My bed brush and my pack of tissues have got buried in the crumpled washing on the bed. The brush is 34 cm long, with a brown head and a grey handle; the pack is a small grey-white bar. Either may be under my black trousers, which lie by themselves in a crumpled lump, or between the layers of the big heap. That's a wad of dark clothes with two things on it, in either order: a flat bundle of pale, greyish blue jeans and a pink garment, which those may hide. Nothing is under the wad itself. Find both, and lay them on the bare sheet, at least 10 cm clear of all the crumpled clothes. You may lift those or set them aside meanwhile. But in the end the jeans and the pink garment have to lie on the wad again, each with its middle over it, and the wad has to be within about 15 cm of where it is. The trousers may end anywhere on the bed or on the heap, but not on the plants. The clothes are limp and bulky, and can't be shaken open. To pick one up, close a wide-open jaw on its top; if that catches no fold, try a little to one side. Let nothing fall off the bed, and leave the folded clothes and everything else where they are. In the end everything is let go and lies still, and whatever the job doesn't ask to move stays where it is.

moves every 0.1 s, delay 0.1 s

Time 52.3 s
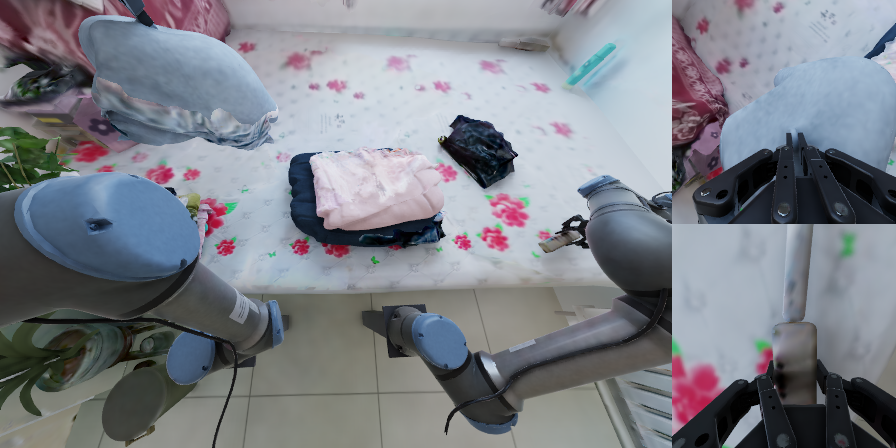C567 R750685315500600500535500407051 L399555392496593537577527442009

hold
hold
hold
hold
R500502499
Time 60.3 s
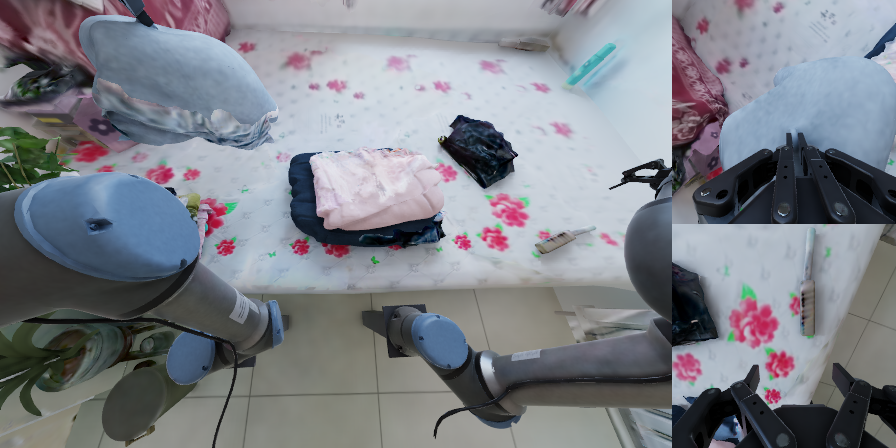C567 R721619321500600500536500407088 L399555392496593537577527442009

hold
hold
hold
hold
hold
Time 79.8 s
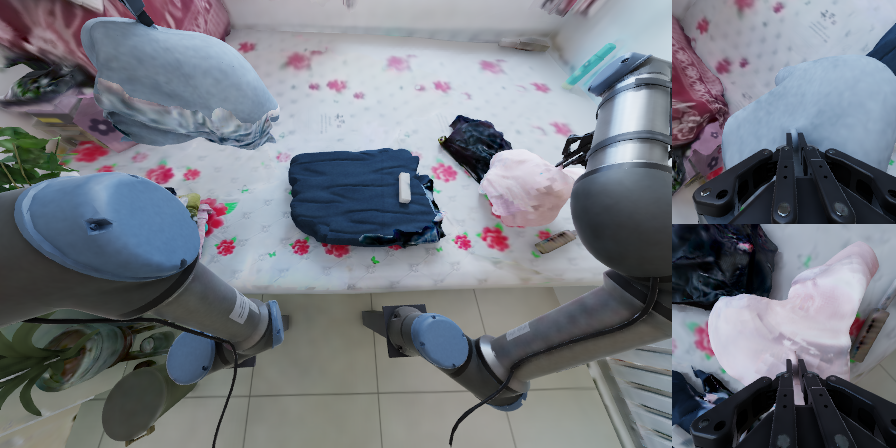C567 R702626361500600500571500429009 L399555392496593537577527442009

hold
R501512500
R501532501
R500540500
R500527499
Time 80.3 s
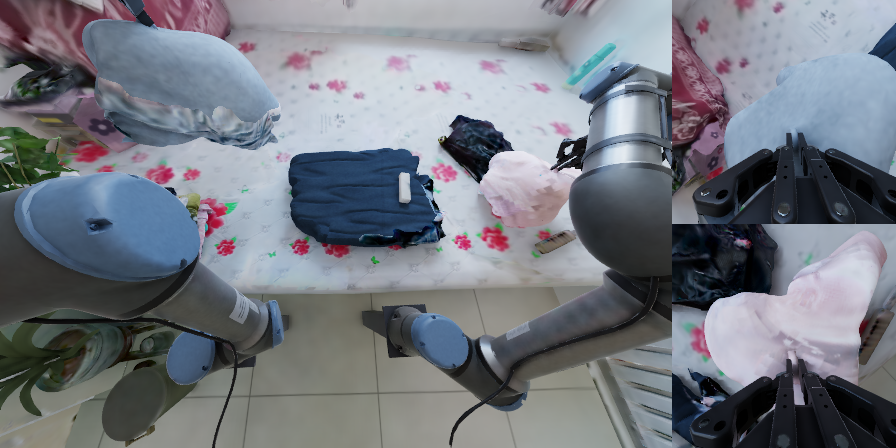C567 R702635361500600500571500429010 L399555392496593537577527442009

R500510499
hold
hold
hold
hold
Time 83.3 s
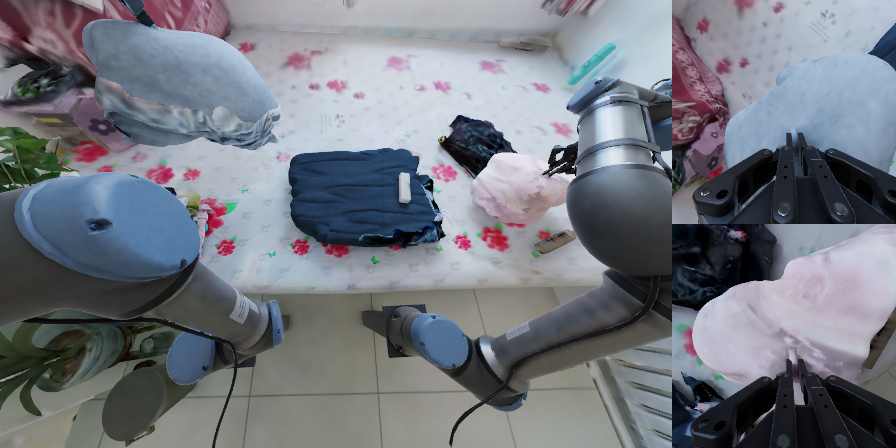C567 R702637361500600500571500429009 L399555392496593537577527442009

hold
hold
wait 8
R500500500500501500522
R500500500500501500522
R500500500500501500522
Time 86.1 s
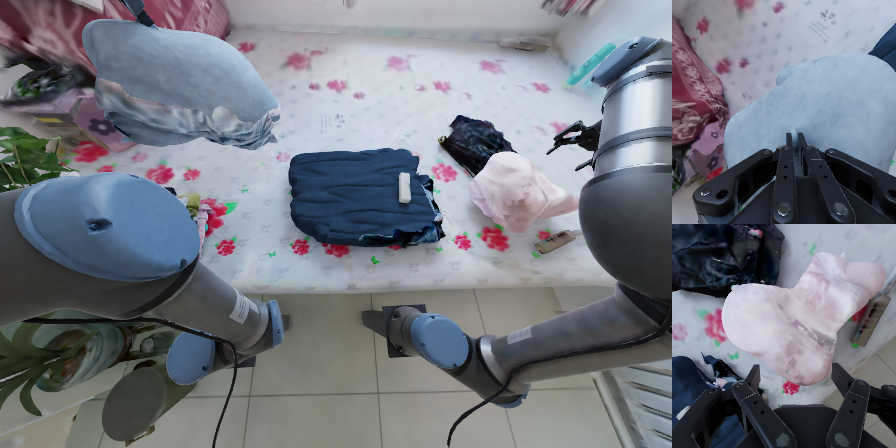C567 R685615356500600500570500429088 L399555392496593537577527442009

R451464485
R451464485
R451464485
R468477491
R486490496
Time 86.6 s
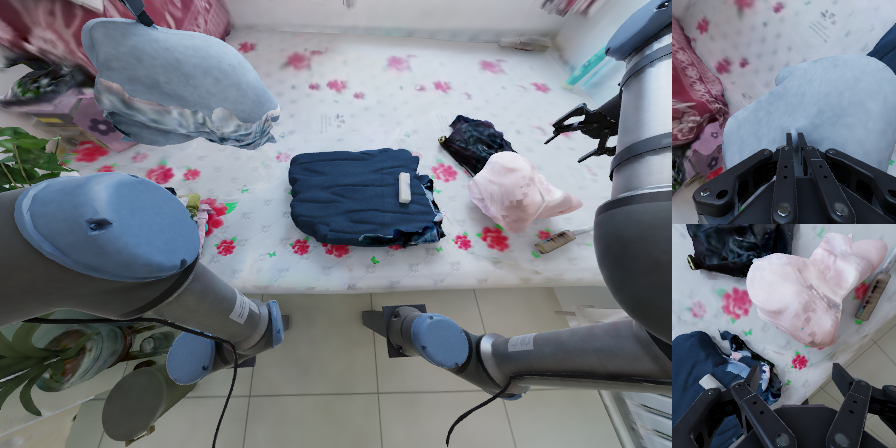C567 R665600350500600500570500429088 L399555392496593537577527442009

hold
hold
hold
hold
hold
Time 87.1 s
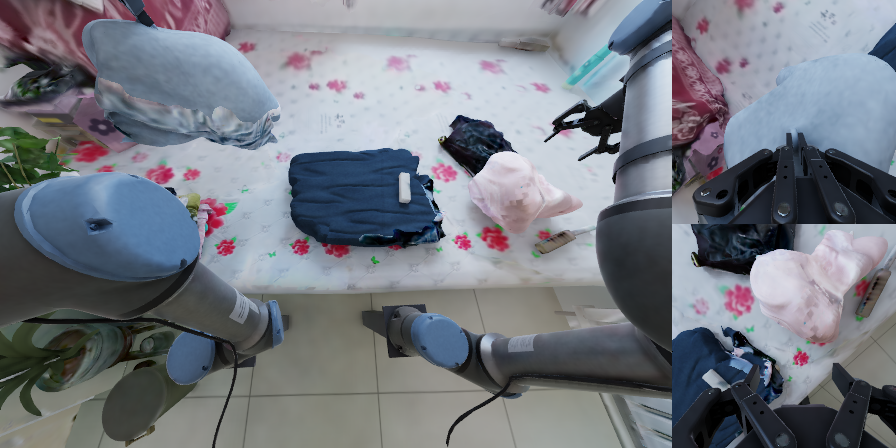C567 R664599350500600500570500429088 L399555392496593537577527442009

R494505504
R477518516500495500500
R451537532500489500500
R425554543501482500500
R403567543501478500500
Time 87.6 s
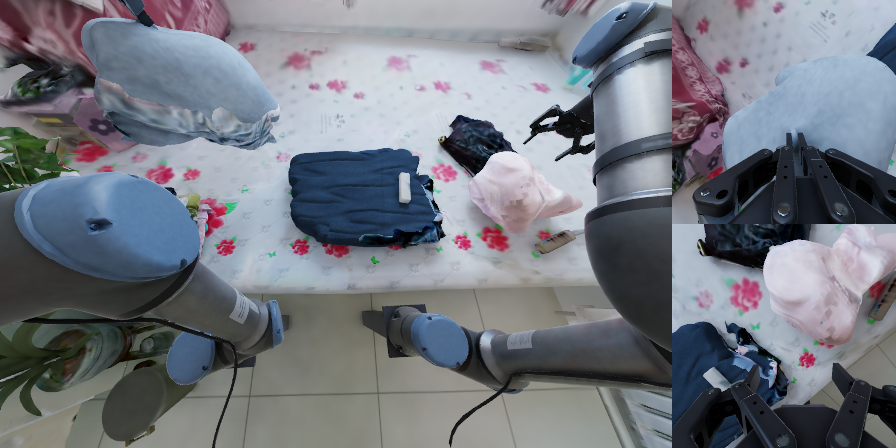C567 R649611359500600499578500437088 L399555392496593537577527442009

R387576536501475500500
R379579523500474500500
R380577508500474500500
R390571493500476500500
R406561484501479500500
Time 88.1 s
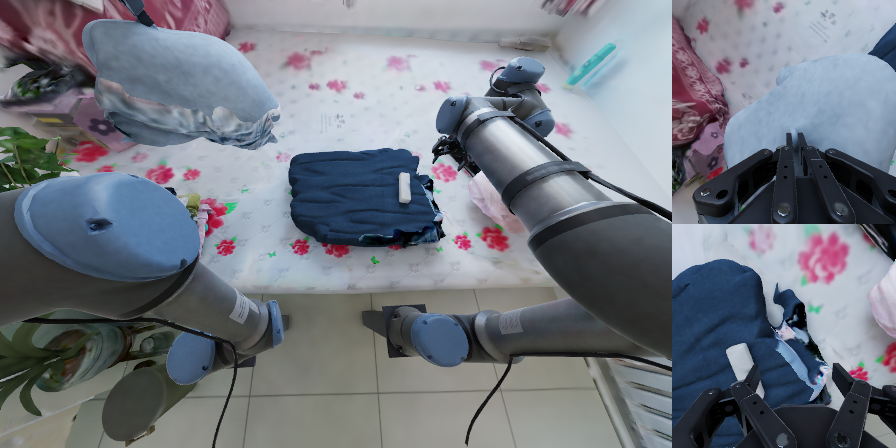C567 R598646368500600499596500472088 L399555392496593537577527442009

R429547481501483500500
R456528485500489500500
R481511493500495500500
R495501499
hold
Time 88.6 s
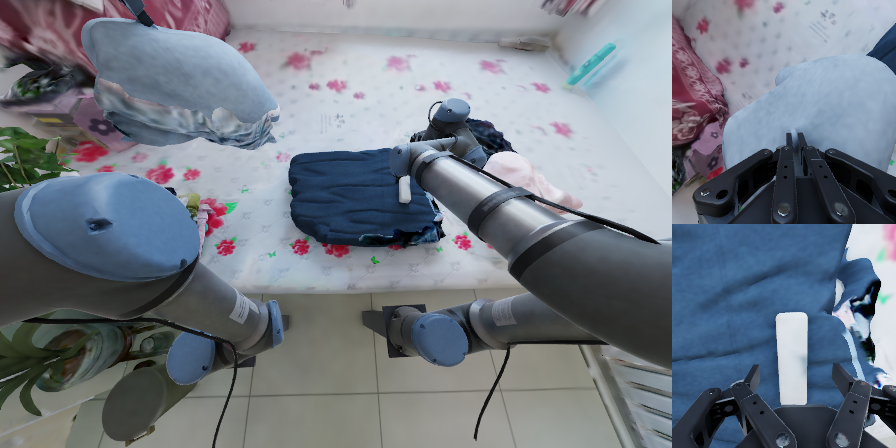C567 R579659362500600499599500487088 L399555392496593537577527442009

hold
hold
hold
hold
hold
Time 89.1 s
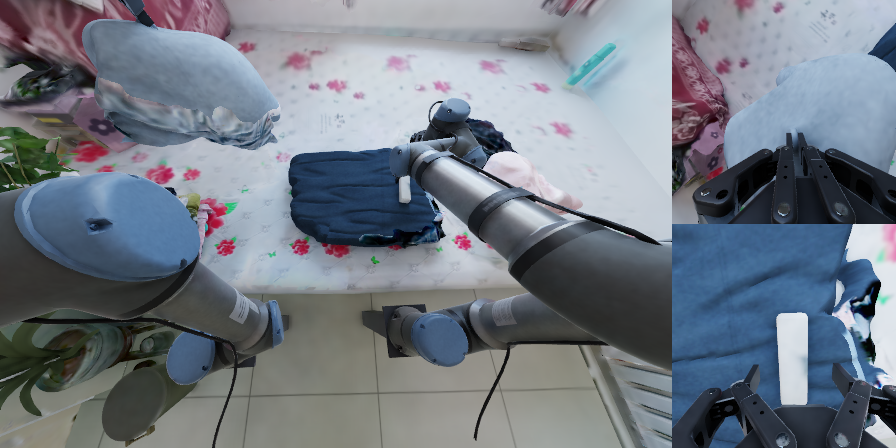C567 R579659362500600500599500487088 L399555392496593537577527442009

hold
hold
hold
hold
hold
hold
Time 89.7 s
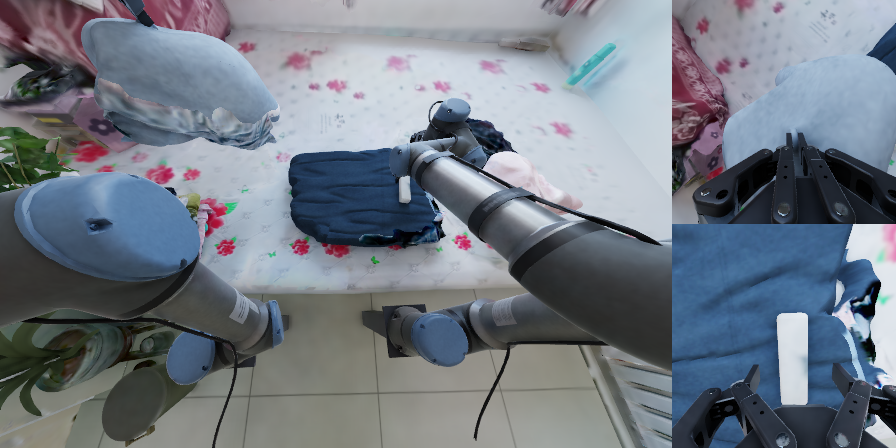C567 R578659362500600500599500487088 L399555392496593537577527442009

hold
hold
hold
hold
hold
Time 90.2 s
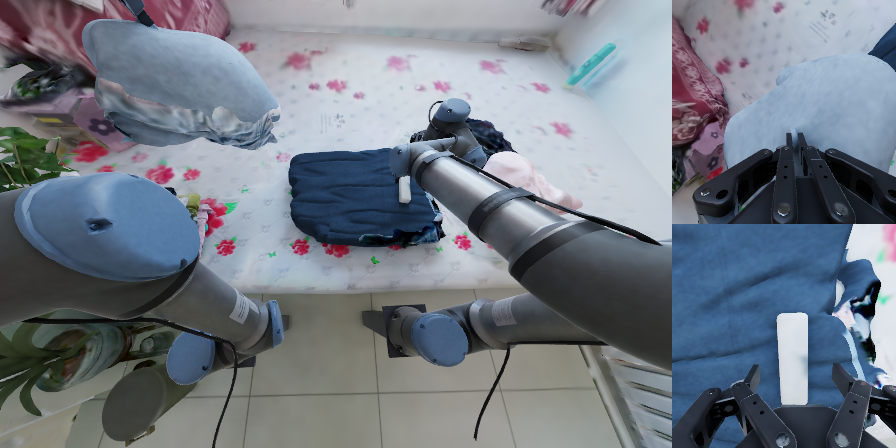C567 R578659362500600500599500487088 L399555392496593537577527442009

hold
hold
hold
hold
hold
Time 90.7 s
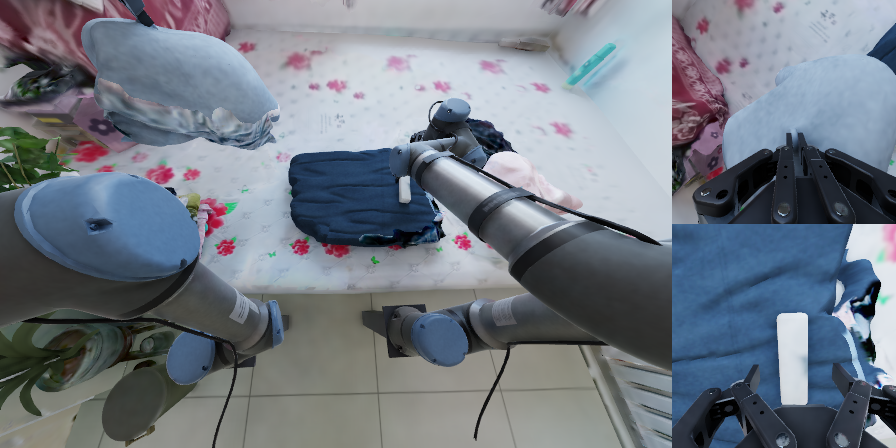C567 R578659362500600500599500487088 L399555392496593537577527442009

hold
hold
hold
hold
hold
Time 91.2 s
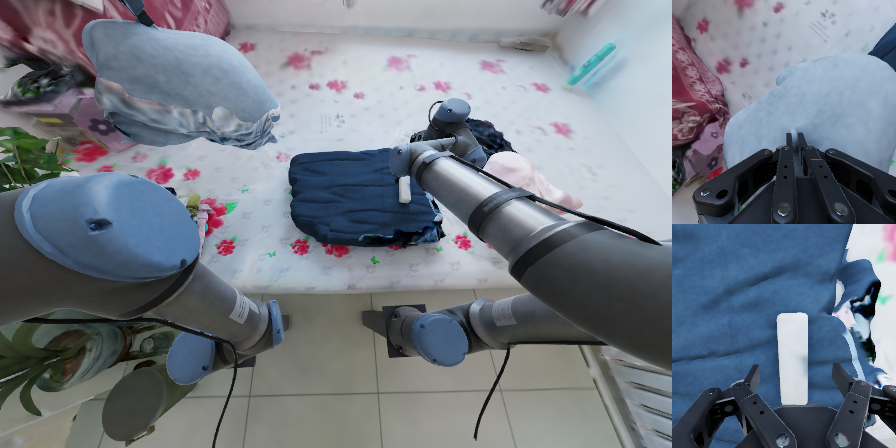C567 R578659362500600500599500487088 L399555392496593537577527442009

hold
hold
hold
hold
hold
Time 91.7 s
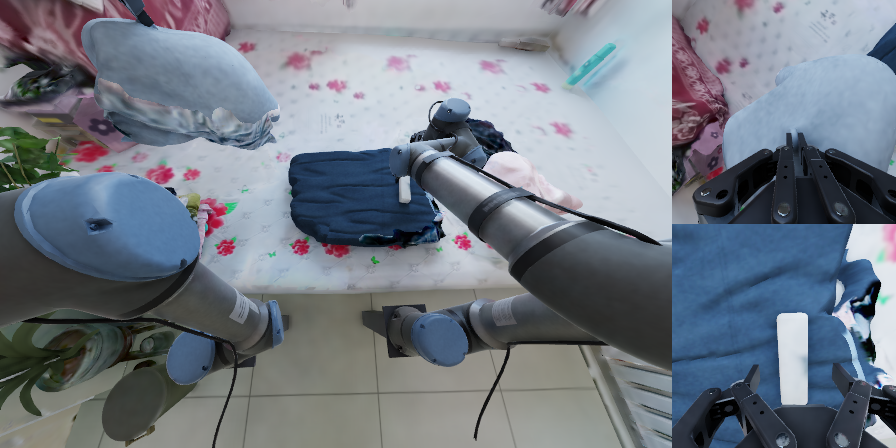C567 R578659362500600500599500487088 L399555392496593537577527442009

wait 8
R500506500
R500512499
R500517499
R500518499
R499518500500499500500
R499517500
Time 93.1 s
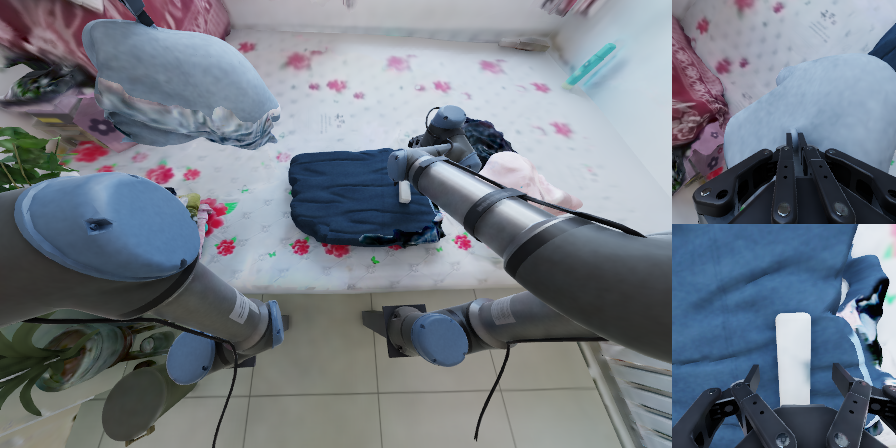C567 R578664362500600500599500487088 L399555392496593537577527442009

R499511500500499499460
R500505499500500499460
R501502499500500500460
R501501500500500500460
R501501500500500500460
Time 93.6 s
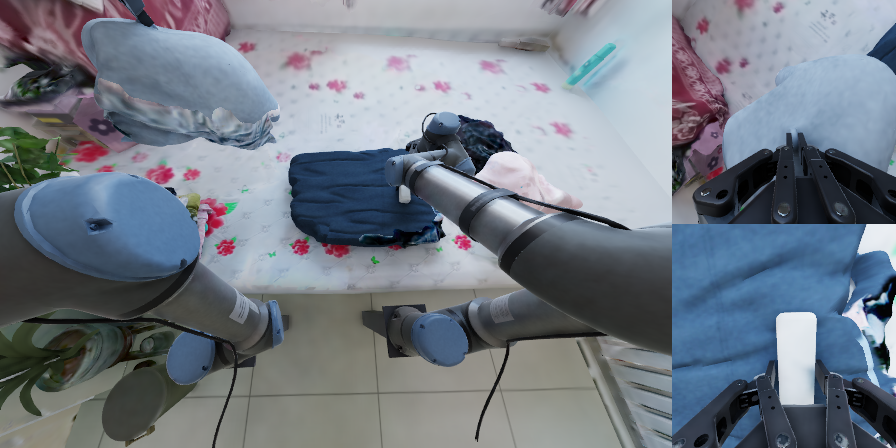C567 R578667362500600501599500488045 L399555392496593537577527442009

R500501500500500500460
R500499499500500500463
R500499500500500500463
R501499499499500500463
hold
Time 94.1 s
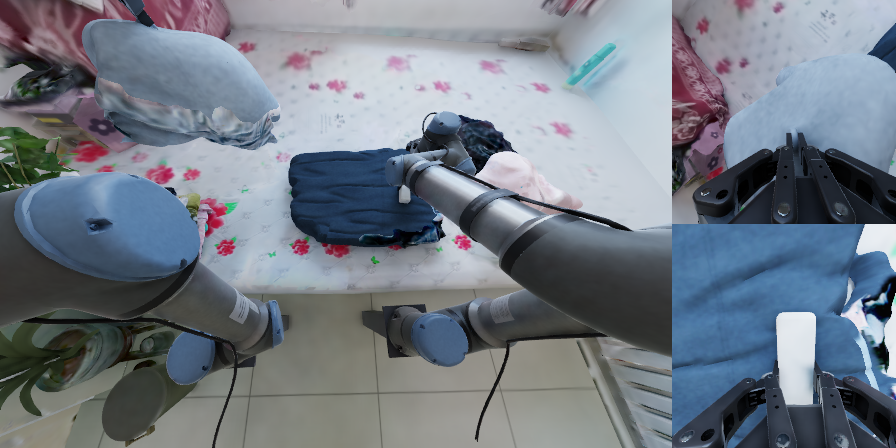C567 R578667362500600501599500488038 L399555392496593537577527442009

hold
hold
hold
R502480497
R503458494
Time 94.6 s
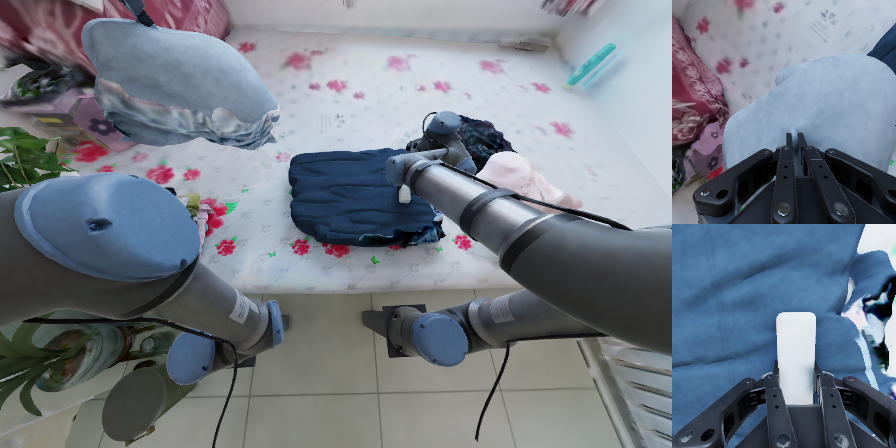C567 R578666362500600500599500488038 L399555392496593537577527442009

R507446481
R510451470
R515461458
R516465454
R517468452
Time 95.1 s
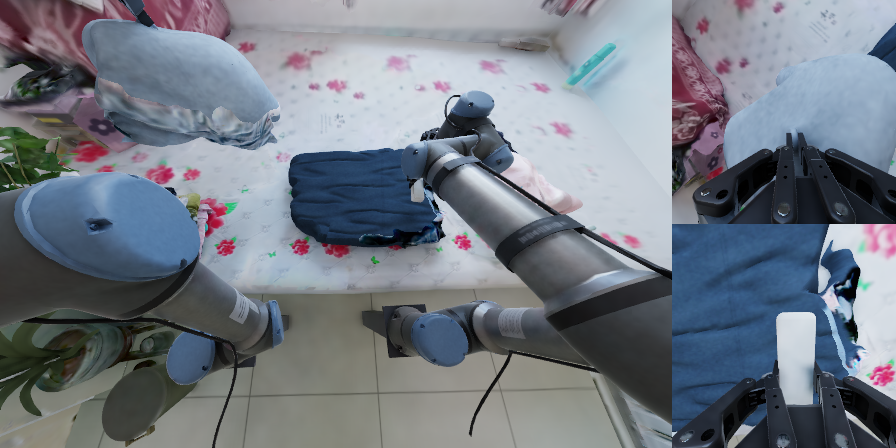C567 R582647350500600500599500488038 L399555392496593537577527442009

R516468452
R517469452
R517469452
R517468452
R516468452
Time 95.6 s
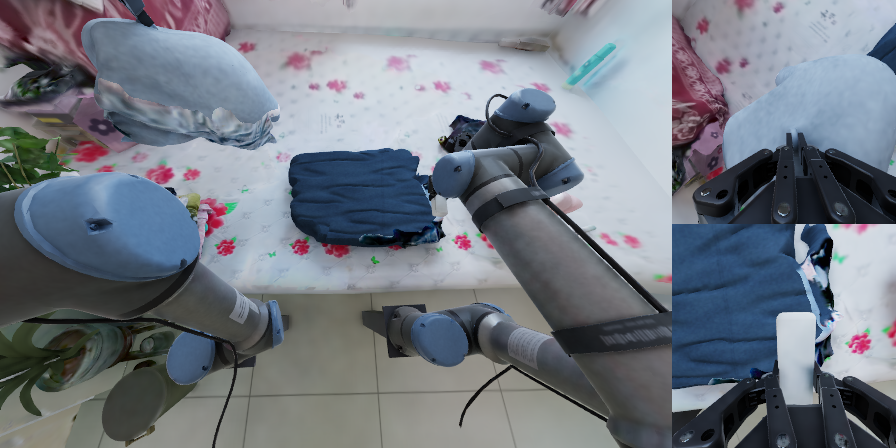C567 R590632329500600500599500488038 L399555392496593537577527442009

R516468452
R516469452
R516469452
R516468452
R511479470
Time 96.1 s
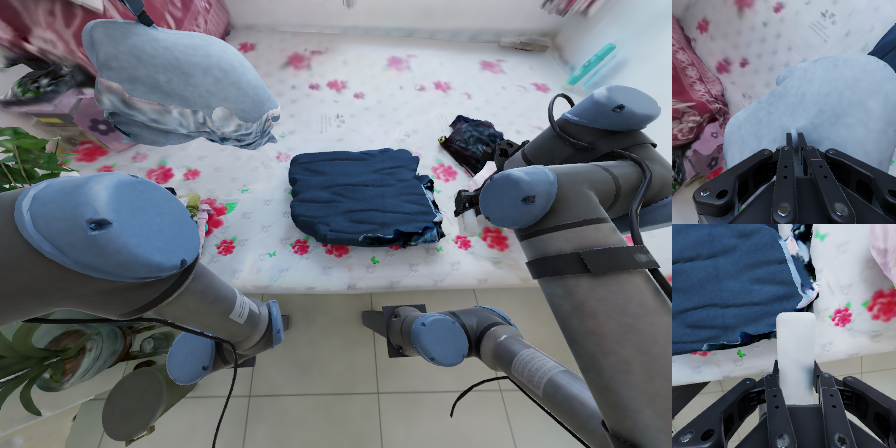C567 R597618307500600499599500488038 L399555392496593537577527442009

R505490487
hold
hold
R502502504501502500490
R510509512501507500490
R523521523501514500490
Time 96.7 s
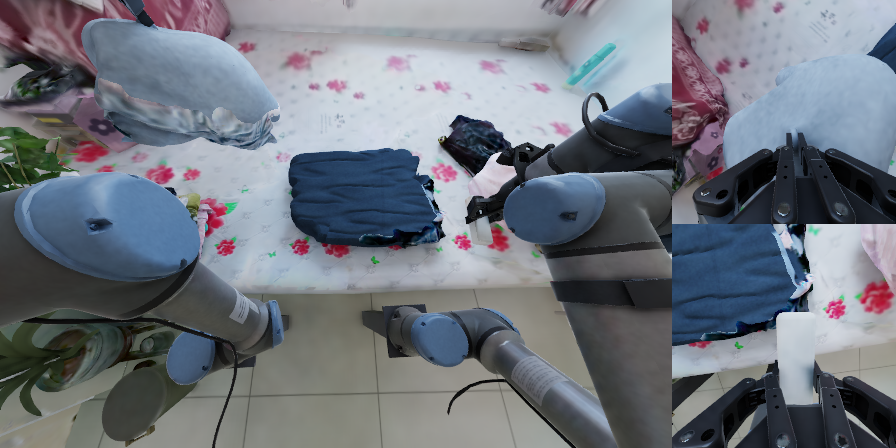C567 R600615302500600500599500487038 L399555392496593537577527442009

R538535531499520500490
R554547534499526500490
R568559531499531500490
R581569523500534500490
R590577510500536500490
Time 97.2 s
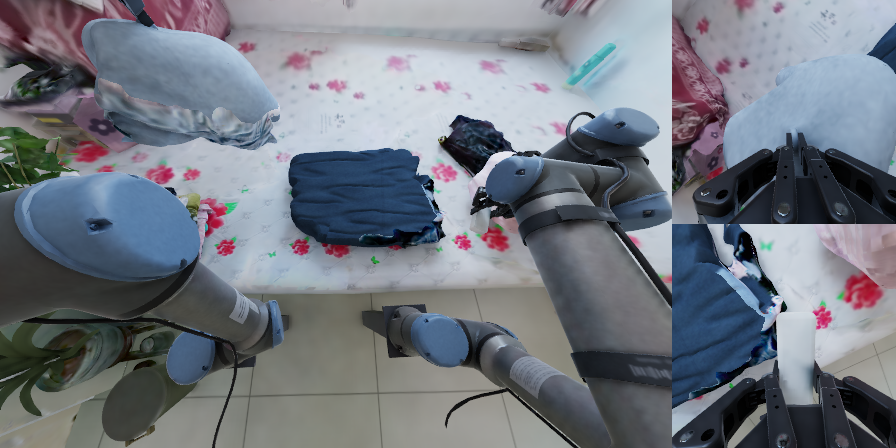C567 R625637317500600500585500447038 L399555392496593537577527442009

R595582495500536500490
R592584480500536500490
R584582467500533500490
R572575459500530500490
R558564458499525500490
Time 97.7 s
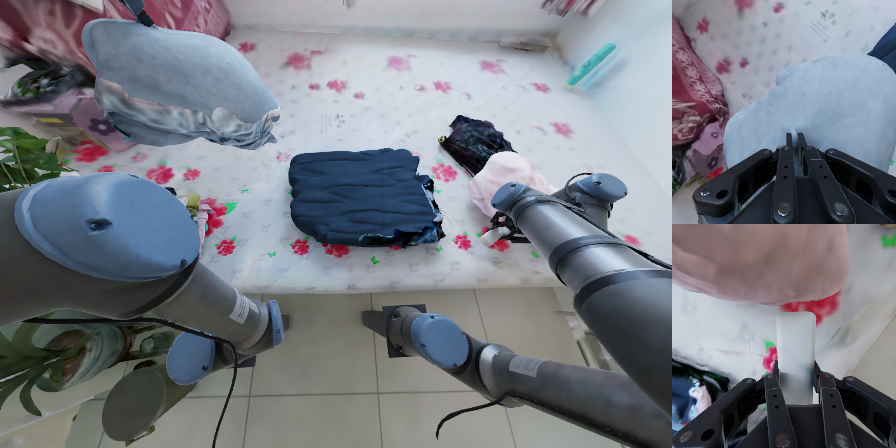C567 R665673308500600500546500411038 L399555392496593537577527442009

R542550463499520501490
R525532475500512501490
R510515488500505500490
R502504497
hold
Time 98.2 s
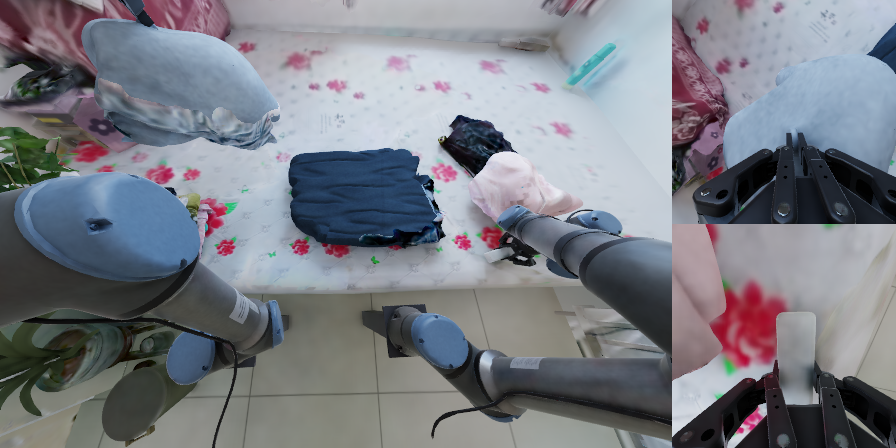C567 R676686298500600500529500404038 L399555392496593537577527442009

hold
hold
R499506500
R499512500
R499515500
R499510500500500500540
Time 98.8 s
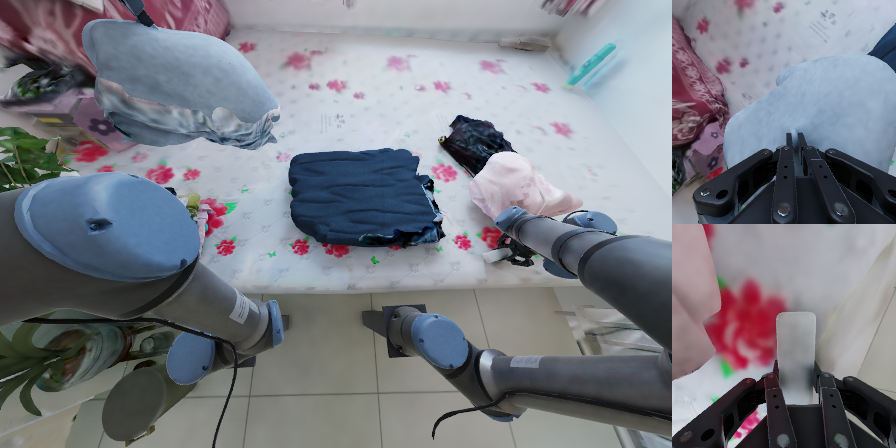C567 R676689298500600500529500404038 L399555392496593537577527442009

R499504500500500500540
R499501500500500500540
R500501500500500500540
R500500500500500500527
R500500500500500500514
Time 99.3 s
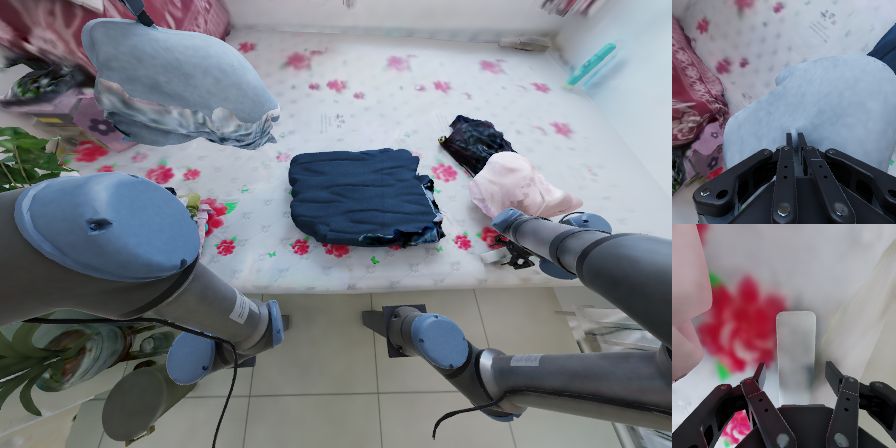C567 R676691298500600500529500404081 L399555392496593537577527442009

hold
hold
hold
hold
hold
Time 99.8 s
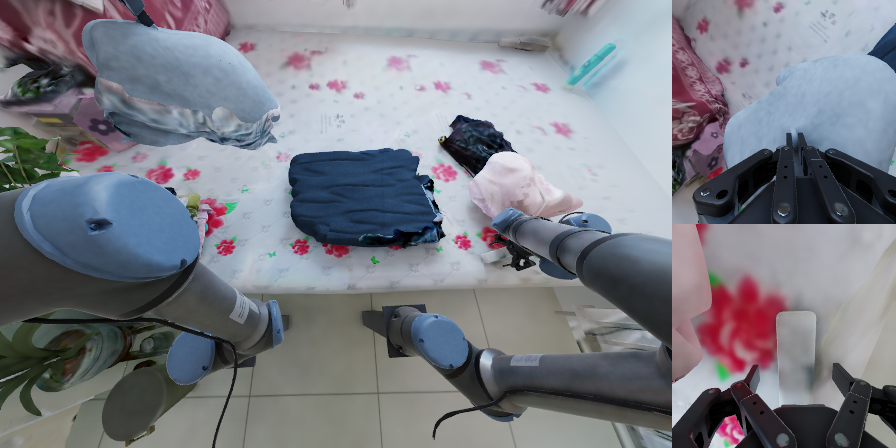C567 R676691298500600500529500404088 L399555392496593537577527442009

hold
hold
R500477500
R500455500
R501436502
R502437503
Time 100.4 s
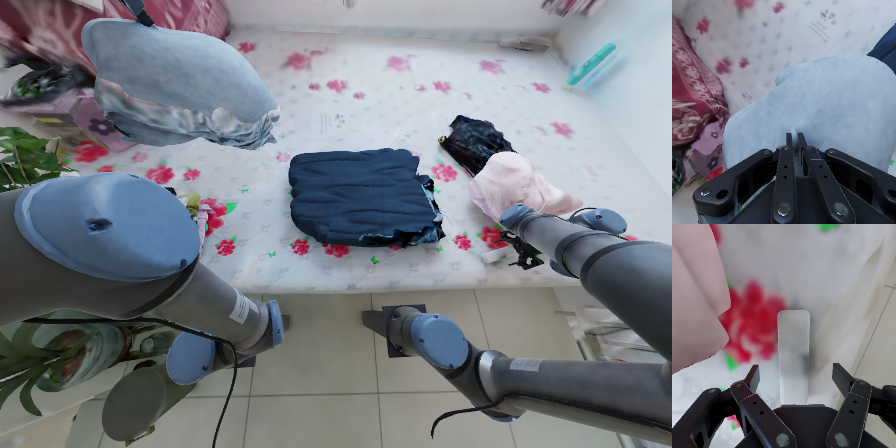C567 R676681298500600499529499404088 L399555392496593537577527442009

R503437505
R504437507
R504438509
R505438511
R506439514
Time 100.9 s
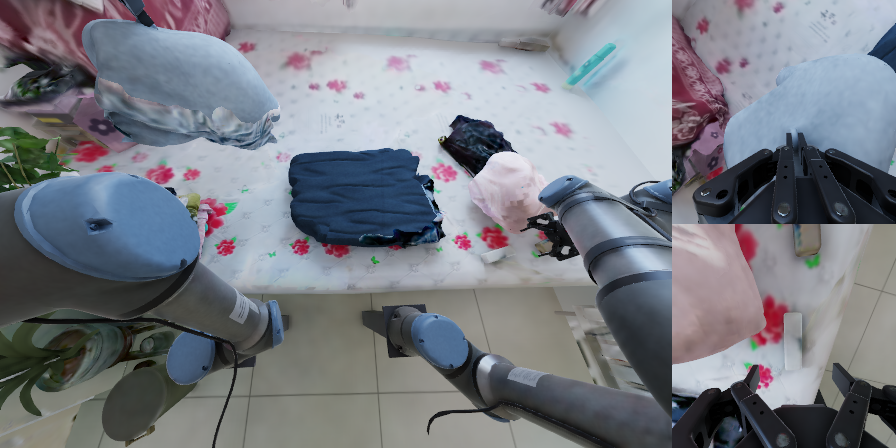C567 R677650300500600499529499404088 L399555392496593537577527442009

R507439515
R507440516
R507439516
R507440517
R507441516
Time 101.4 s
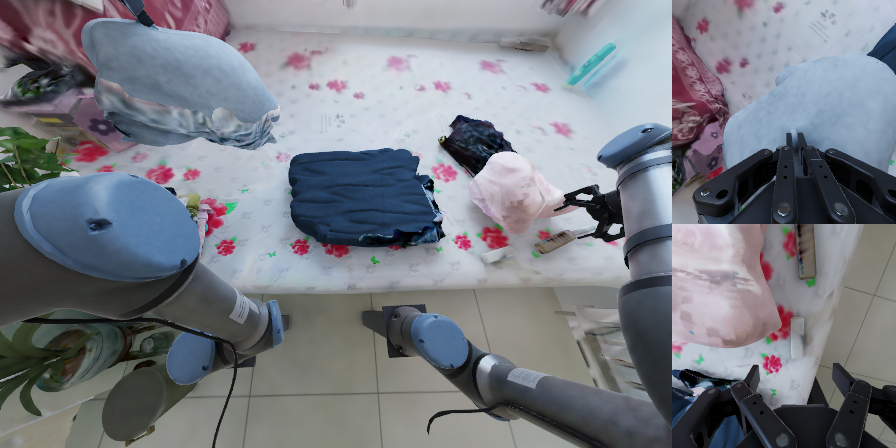C567 R680622307500600500529500404088 L399555392496593537577527442009

R505463511
R502484505
hold
hold
hold
hold
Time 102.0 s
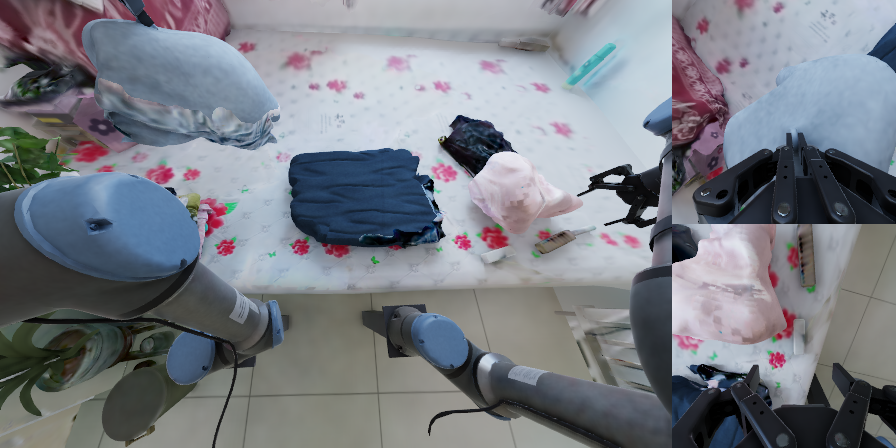C567 R682613310500600500529500404088 L399555392496593537577527442009

hold
hold
hold
hold
hold
hold
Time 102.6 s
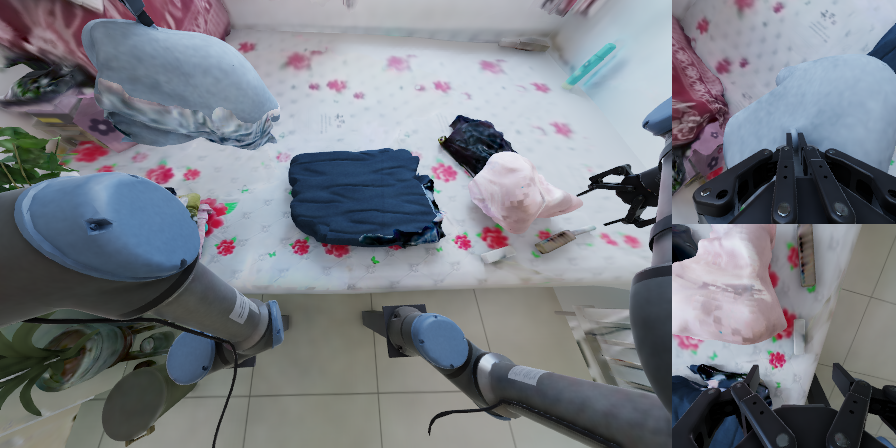C567 R682613310500600500529500404088 L399555392496593537577527442009

hold
hold
hold
hold
hold
hold
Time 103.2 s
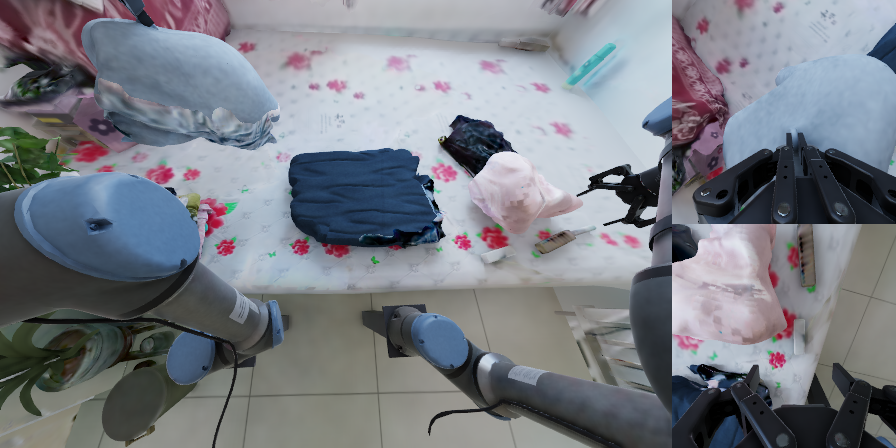C567 R682613310500600500529500404088 L399555392496593537577527442009

hold
hold
hold
hold
hold
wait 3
